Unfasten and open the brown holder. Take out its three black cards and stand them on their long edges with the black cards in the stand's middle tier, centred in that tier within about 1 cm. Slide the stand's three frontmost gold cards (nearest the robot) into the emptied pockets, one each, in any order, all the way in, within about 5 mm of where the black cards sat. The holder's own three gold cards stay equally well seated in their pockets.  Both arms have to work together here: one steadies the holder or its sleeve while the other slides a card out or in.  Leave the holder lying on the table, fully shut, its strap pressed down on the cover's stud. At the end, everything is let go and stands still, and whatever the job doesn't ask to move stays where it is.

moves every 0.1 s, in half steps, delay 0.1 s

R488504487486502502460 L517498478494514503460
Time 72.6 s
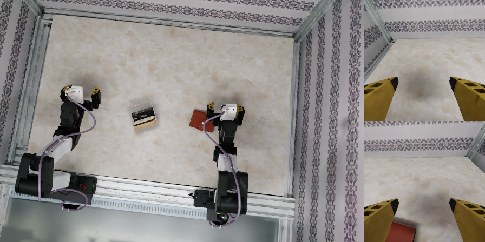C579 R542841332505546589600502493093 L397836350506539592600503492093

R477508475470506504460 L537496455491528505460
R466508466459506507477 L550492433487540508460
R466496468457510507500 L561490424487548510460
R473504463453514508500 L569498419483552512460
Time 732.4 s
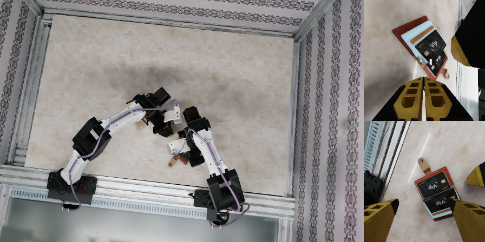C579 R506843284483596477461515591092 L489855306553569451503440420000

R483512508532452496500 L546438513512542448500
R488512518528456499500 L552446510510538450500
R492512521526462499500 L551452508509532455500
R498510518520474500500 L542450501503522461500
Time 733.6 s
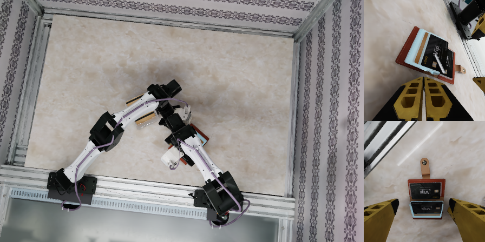C579 R500845285494599490428502569092 L498859311549565442462456418000

R503512510508492499500 L533440492495506472500
R503512510508494501500 L529438490493504475500
R503512508506494501500 L531438490493502475500
R503512508506494501500 L531438492493502475500
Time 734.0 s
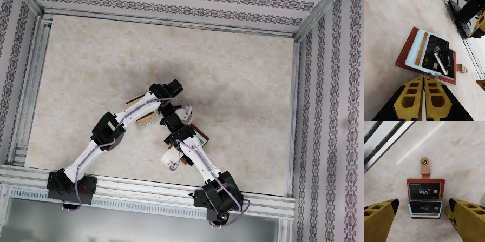C579 R500845285495599492426502567092 L499859311548565441459457419000

R503508506506496501500 L529442492493502475500
R503504506 L526448495495500478500
R500500504 L518458496496500482500
R500498504 L514466500499500488500
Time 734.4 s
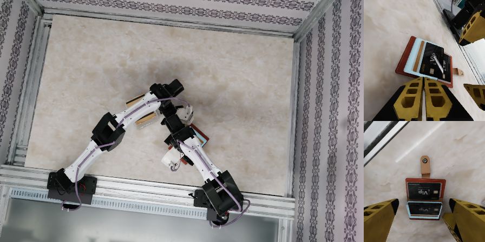C579 R500847286495600493424501565092 L502856310551560439456457421000

R500496502 L510472503501500490500
R502496500 L509476505503500492500
R502496498 L504482503503500496500
R500496498 L505486505
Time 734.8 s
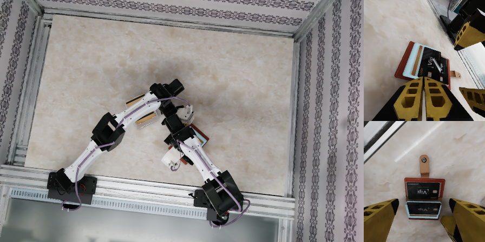C579 R500847286495600494424500565092 L503854309553557438455457422000

R500496500 L503488506
R500496500 L502494504
hold
hold
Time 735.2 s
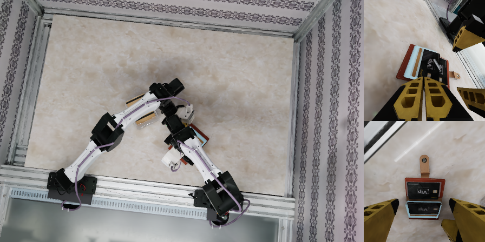C579 R500847286494600494424499565092 L503852310554557438454459421000

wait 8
L502506498
L507508495
L511510493
L513514490
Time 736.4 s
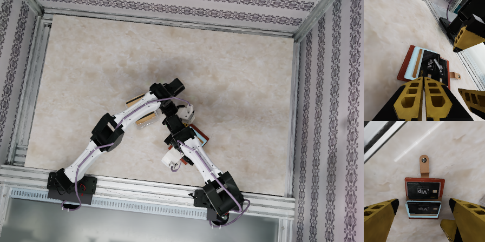C579 R500847286494600495424499565092 L504851309554557439453460421000

L513516492
L511518493
L509522493497496504500
L507524495497496504500
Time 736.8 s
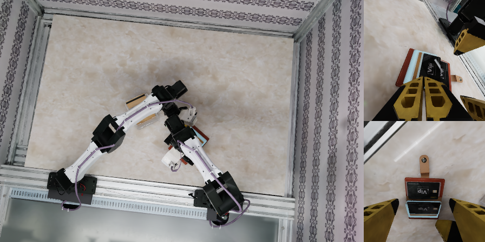C579 R500847286494600495424499565092 L507851308555557439452462421000

L503528496495496507500
L498534496495496507500
L495538495495496509500
L493542495493498509500
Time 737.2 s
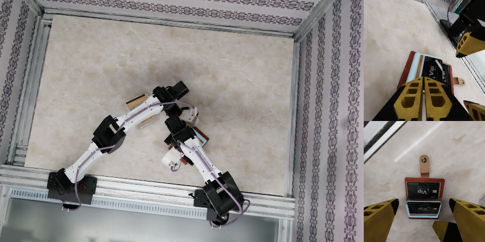C579 R500847286494600495424499565092 L508852308556557440452463421000

L493542495495498509500
L493542495495498507500
L493548495493498507500
L493550493493498509500
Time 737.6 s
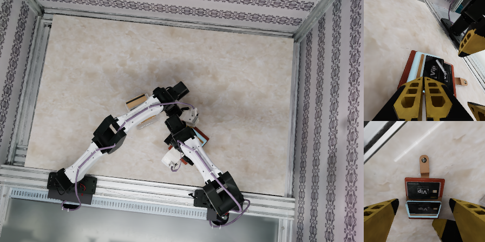C579 R500847286494600495424499565092 L508853308556557440452464420000

L493546493493498509500
L491546493491498509500
L489546491491498511500
L489546491491498511500
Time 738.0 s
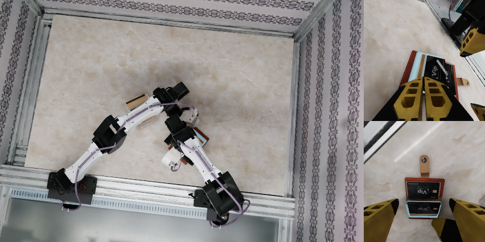C579 R500847286494600495424499565092 L509853308556557441451465420000

L489546491491498511500
L489546491489498511500
L489542493491498511500
L491538493493498509500
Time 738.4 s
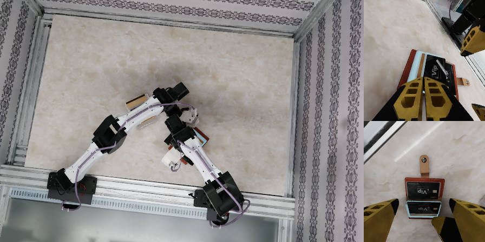C579 R500847286494600495424499565092 L509854308556557440452464420000

L491530495493498507500
L494522497497498506500
L500500500500500500500
hold
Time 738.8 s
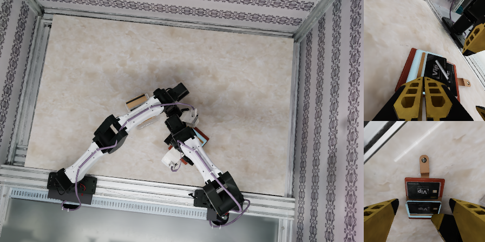C579 R500847286494600495424499565092 L509856307556556439453462421000

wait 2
L498498500505510491500
L496496498512518482500
L494492499515528476500
L492490499517532472500
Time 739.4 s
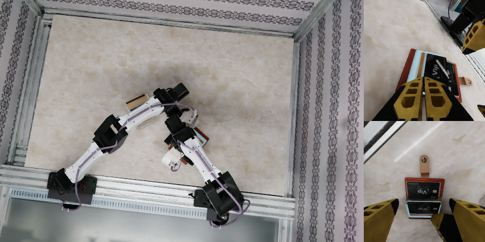C579 R500847286494600495424499565092 L509856307556556439448466422000

L490488497517534472500
L485486496517534472500
L481488496510524479500
L477488495505514487500
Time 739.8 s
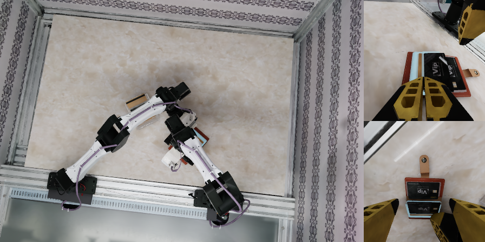C579 R500847286494600495424499565092 L509856307554555436433482428000

L479490494499508494500
L481490494
L482490498
L482490500
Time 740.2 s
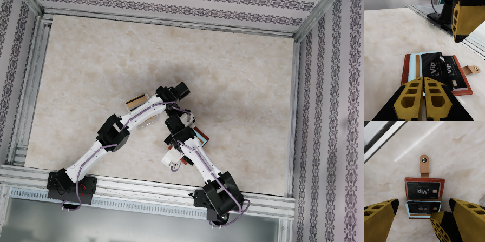C579 R500847286494600495424499565092 L509855306554552434428487431000

L482490500
L482490500
L483490496499500506500
L486492498499500506500
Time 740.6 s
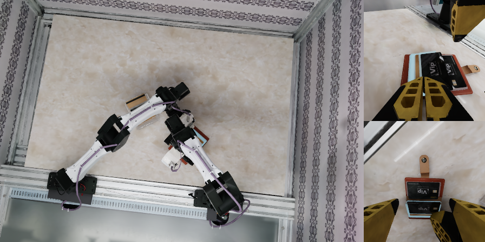C579 R500847286494600495424499565092 L509855306554552434428488432000

L488492499
L492494503
L494494503
L495494505
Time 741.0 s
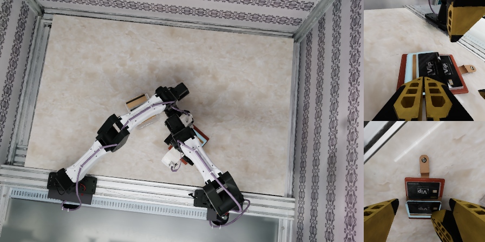C579 R500847286494600494424499565092 L508855305553552433428486433000

L497498504
L497504504
L499508506
L499514506
